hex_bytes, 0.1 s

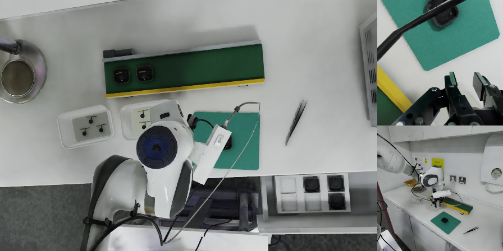R -144 816 -42, -2 100 0, -47 -1 -88, 30. Camera 917, -17 99 -1, 99 17 0

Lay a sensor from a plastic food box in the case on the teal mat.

7458768127FF804960A8E
